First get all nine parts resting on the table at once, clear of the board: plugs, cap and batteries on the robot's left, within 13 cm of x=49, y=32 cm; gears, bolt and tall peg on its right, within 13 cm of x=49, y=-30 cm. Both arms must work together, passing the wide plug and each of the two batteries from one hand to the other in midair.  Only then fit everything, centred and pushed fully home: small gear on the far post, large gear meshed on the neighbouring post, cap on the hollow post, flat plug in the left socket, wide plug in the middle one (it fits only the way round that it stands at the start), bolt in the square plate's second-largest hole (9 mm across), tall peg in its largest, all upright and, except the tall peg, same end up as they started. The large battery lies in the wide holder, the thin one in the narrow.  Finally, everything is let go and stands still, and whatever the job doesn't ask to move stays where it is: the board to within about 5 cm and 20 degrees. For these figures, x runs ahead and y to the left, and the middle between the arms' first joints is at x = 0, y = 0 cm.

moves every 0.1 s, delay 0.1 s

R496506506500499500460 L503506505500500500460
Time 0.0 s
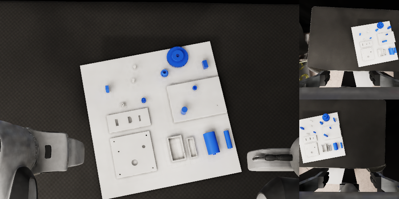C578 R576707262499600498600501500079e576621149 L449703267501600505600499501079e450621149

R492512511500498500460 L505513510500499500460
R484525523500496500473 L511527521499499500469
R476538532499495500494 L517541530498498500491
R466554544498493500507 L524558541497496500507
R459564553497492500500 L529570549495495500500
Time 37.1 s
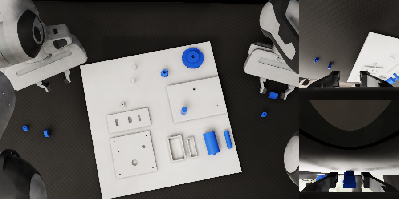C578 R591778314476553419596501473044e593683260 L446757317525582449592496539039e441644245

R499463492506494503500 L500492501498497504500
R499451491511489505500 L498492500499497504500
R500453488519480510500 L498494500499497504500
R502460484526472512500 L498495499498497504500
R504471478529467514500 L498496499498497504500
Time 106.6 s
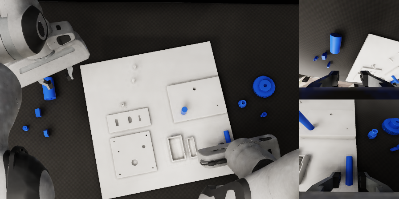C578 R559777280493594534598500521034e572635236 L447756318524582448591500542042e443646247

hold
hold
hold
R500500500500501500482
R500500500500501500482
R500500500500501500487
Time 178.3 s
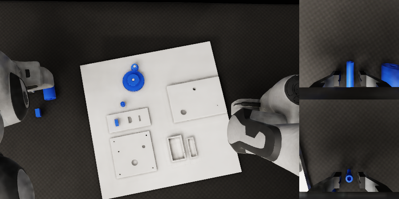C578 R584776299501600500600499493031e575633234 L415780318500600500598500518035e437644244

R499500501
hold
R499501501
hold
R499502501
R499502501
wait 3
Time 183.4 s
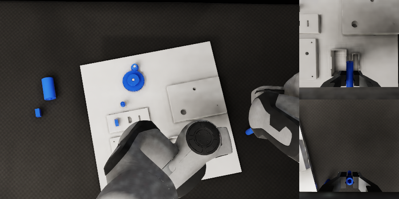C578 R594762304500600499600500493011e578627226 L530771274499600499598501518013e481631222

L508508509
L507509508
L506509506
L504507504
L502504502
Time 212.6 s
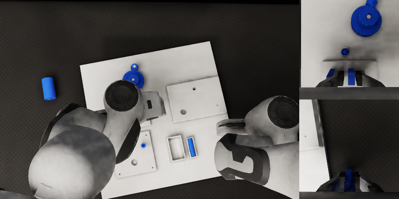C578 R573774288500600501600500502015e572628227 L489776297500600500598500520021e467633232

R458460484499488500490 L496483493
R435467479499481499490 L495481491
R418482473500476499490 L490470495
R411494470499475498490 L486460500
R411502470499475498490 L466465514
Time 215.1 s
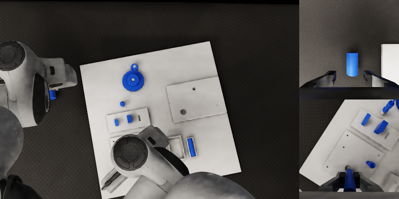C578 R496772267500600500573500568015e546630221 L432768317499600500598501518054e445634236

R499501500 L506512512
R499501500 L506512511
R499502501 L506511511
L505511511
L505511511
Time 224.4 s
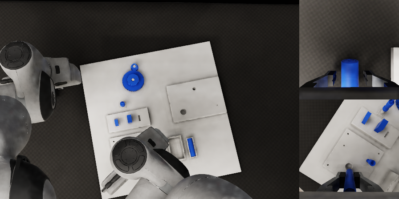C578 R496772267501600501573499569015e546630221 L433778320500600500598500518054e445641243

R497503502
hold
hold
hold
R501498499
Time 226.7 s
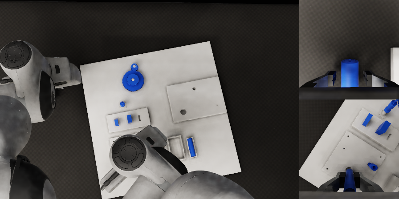C578 R495772268500600500573500568015e546631222 L433777320500600500598500518054e445641243

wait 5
R499501500
hold
R499501501
R499502501
R498502501
R498502501
R498503501
R498503502
R498503502
R497504502
R497504502
R497505502
R497506502
R497506502
R497506502
R497506502
R497506502
R497506502
R498506503
R498505503
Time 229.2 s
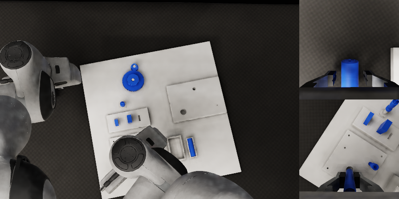C578 R495773267500600500573500569015e546631222 L433777320500600500598500518054e445641243

R499504502
R500504501
R501503500
hold
hold
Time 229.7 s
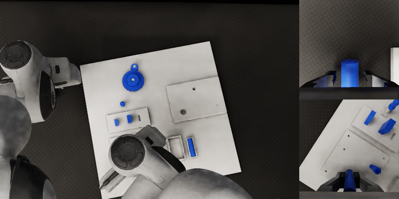C578 R494775268500600500573500569015e545632223 L433777320500600500598500518054e445641243

R500496500
R500495500
R500496500
R501496500
R501496500
R501496500
R501496500
R501496500
R501496500
R501496499
R501496499
R501497499
R501497499
hold
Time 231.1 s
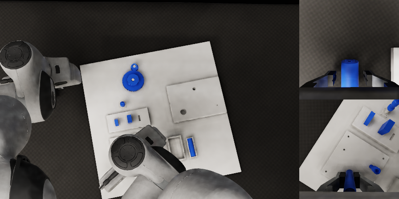C578 R494774268500600500573500568015e545632223 L433778320500600500598500518054e445642243

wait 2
R501502499
R501502499
R504495497
R507487495
R508486494
R508487494
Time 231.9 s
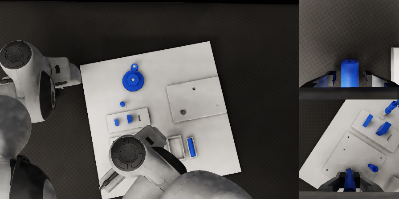C578 R494772268500600501573499568015e545631222 L433778320500600500598500518054e445642243

R506493495
R503501497
R501506499
R500509500
R500509500
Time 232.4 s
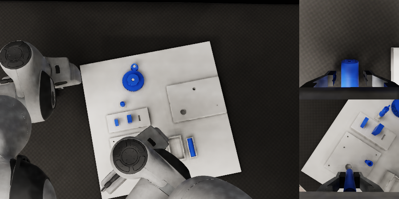C578 R496770267500600502573498569015e547629219 L433778320500600500598500518054e445642243

R500509500
R499510500
R499510500
R499510500
R498509501
R497506503
R495503504
R495501504
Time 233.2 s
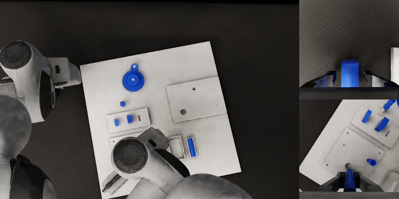C578 R496772266501600500573499568015e546630221 L433778320500600500598500518054e445642243

R496500503
R498500501
hold
hold
hold
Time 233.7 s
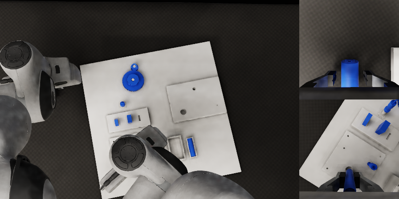C578 R495773268500600500573499568015e546631222 L433778320500600500598500518054e445642243

hold
R500501500
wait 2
R499501500
R499502500
hold
R499501501
R499501501
R499501501
R499502501
R499502501
R499503501
R499504501
R499504501
R499504501
R499504501
R499504501
R499504500
R500504500
R500504500
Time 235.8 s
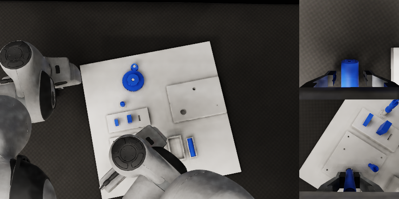C578 R494773268500600500573500568015e545632223 L433778320500600500598500518054e445642243

R500503500
hold
R501498500
R501496500
R501496500
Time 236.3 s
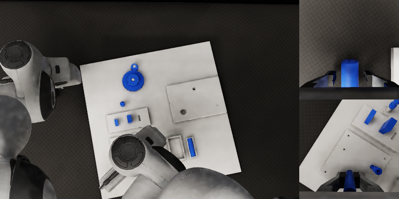C578 R494775268500600500573500568015e545633224 L433778320500600500598500518054e445642243

R501496500
R501496500
R501496500
R501496500
R501496500
R501496500
R501496499
R501497499
R501497499
R501497499
R501497499
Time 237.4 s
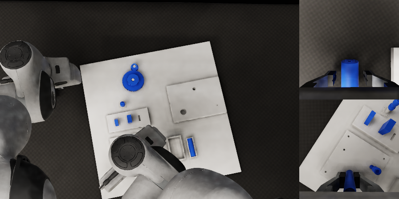C578 R494775268500600500573500568015e545633223 L433778320500600500598500518054e445642243

R501498499
hold
hold
R501502499
R501502499
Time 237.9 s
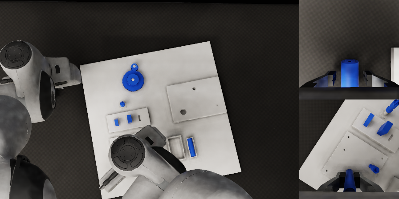C578 R494774268500600501573499569015e545632223 L433778320500600500598500518054e445642243

R501502499
R501503499
R501505499
R501506499
R501507499
R501509499
R501510499
R501513498
R502515498
R502515498
R502515498
R502515498
R502515498
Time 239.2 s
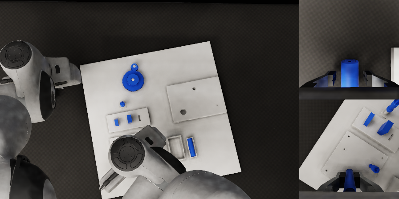C578 R494774268500600501573499569015e545632222 L433778320500600500598500518054e445642243

R502513498
R502511498
R502510498
R502509498
R502508498
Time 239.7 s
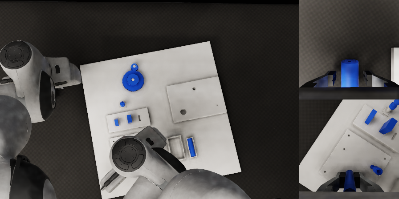C578 R494775268500600501572499569015e544633223 L433778320500600500598500518054e445642243

R502508498
R500504500
R499500503
R499500503
R499500503
R499500503499501500516
R499500503499501500516
R499499503499501500514
R497498504
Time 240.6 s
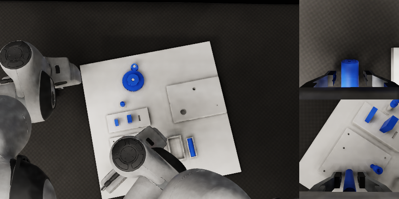C578 R495776267501600500572499569031e544633223 L433778320500600500598500518054e445642243

R498490501 L500500500500500500481
R500482498 L500500500500500500481
R500463496 L500500500500500500488
R501443496
R514423498500503501500 L500492496500500500492
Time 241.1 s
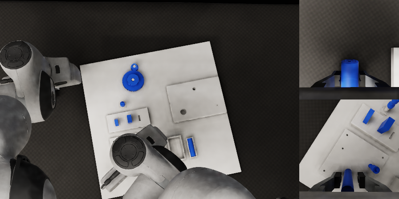C578 R495773268501600499573500568031e546631222 L433778320500600500598500518032e445641243

R528410499501505501500 L501483493500500500492
R556424500501510501500 L509467488500500500492
R579444499501514501500 L518452483
R594469498501517501500 L542453469
R600487499501519501500 L563459456
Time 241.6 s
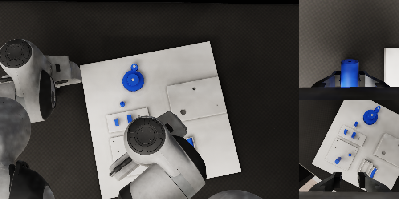C578 R508750273501600499581499559031e559620207 L436772320500600500598500518032e447638240

R599496500501520501540 L579472445
R594498502501520502540 L586483439
R591497503502520503534 L586489439
R589496504503520503513 L583492442
R588495505503521503505 L579492444
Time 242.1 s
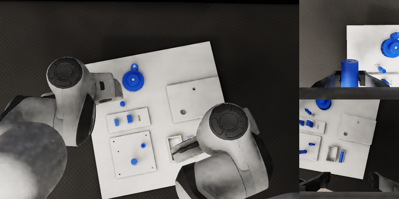C578 R546750278503600497594498535074e569617201 L466765304500600499598501518032e457629228

R587495505504520503500 L578491446
R582495505504519503500 L577490447
R577495505504518502500 L577490448
R562495504503514502500 L574492452
R549495506503511502500 L571495455
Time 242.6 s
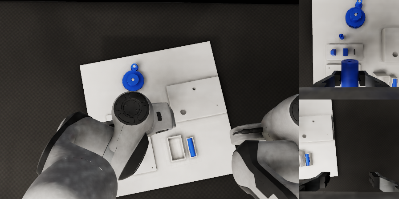C578 R580750281502600497600498508075e576617202 L499765286499600499598501518032e467626221

R533495507503507502500 L558501466
R522496507502504502500 L547506476
R511498505502502502500 L529512491
R504500504 L518518503
R500501503 L509517508
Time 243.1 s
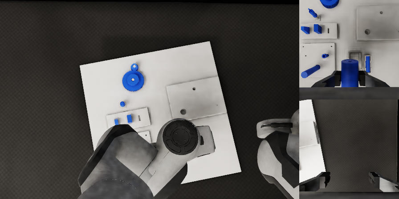C578 R593749283502600499600498499075e579617202 L519765274500600500598500518032e474626217

R499501503 L505515508
R499501503 L503510506
R500501503 L502506505
R500501502 L502504504
R501501502 L502503504
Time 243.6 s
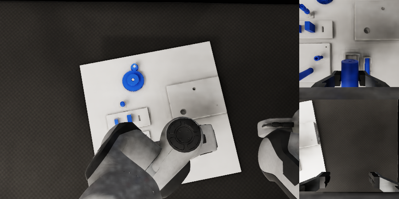C578 R593749283500600500600500499075e579617202 L521768276500600500598500518032e477628220

L502504503
L502504502
L501504502
L501504501
L501503501
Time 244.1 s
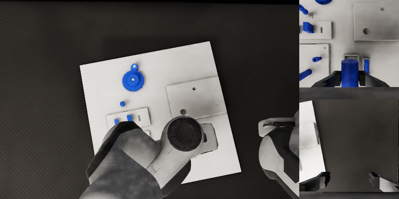C578 R594749284500600500600500499075e579617202 L521769276500600500598500518032e477629221

L502503501
L502502501
L502502501
hold
hold
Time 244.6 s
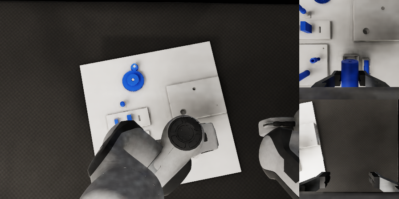C578 R594749284500600500600500499075e579617202 L522770277500600500598500518032e477629222

hold
hold
hold
hold
hold
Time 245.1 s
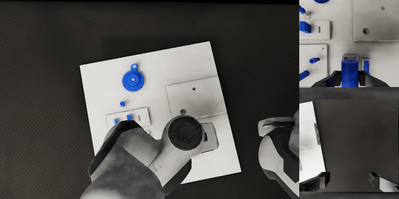C578 R594749284500600500600500499075e579617202 L522770277500600500598500518032e478630222

hold
L500500500
L501500500
L501501501
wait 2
L501502501
L501502501
L501502501
L501502501
L500501501
L500501501
hold
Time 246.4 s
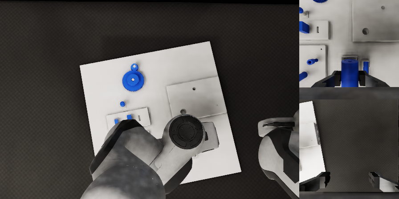C578 R594749284500600500600500499075e579617202 L522771278500600500598500518032e478630223

L500501501
hold
L499501501
L499502501
L499503501
L499502501
L499502501
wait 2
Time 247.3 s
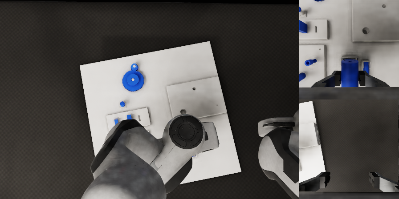C578 R594749284500600500600500499075e579617202 L522772278500600500598500518032e479631223

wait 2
L498500502
L498500503
L498500504
L497500505
L497502505
L497503505
L497505505
L497506505
L497506505
L498506505
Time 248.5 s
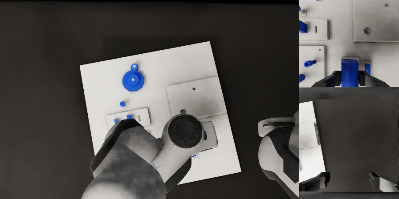C578 R594749284500600500600500499075e579617202 L522773278500600499598501518032e479632224

L498505505
L498504505
L498504505
L498504505
L498505505
L497505505
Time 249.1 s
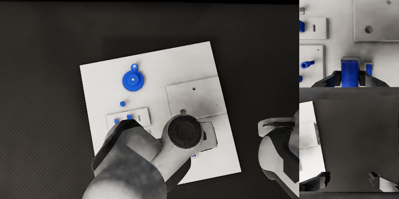C578 R594749284500600500600500499075e579617202 L522774278500600499598500518032e479632225

L497505505
L497505505
L497505505
L496505505
L496505505
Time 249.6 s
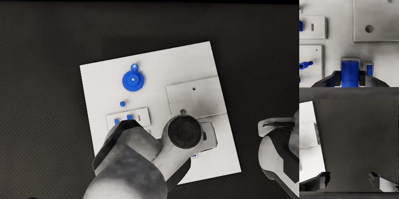C578 R594749284500600500600500499075e579617202 L522775278500600499598500518032e480633225

L496506505
L496506505
L496506505
L496506505
L496506505
L496506505
L496506505
L496506505
L496506505
L495498501
L494489497
L494489497
L494489497
L494489497501499500516
L494489497501499500516
L494489497501500500513
L495491496
L495487492
L494483490
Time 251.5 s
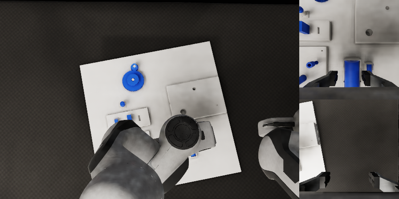C578 R594749284500600500600500499075e579617202 L521772278500600501598500519048e478630223

L492467493
L490452496
L467450502499503500500
L443453506499506500500
L421468509498508499500
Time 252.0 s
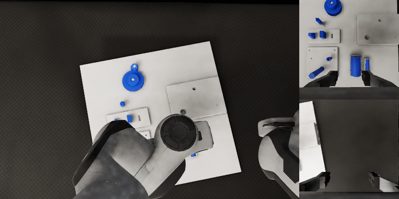C578 R594749284500600500600500499075e579617202 L515759277499600502598501517047e471624214

L409482510498508499500
L407491510498508498500
L410496509498508498500
L418496510499508498530
L424496511499508498530
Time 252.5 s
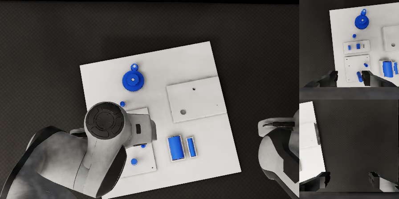C578 R594749284500600500600500499075e579617202 L480752281498600500600502508053e457617205

L438495511500507498518
L450495510500506498500
L466496508499505498500
L477496506499504498500
L488497505499502498500
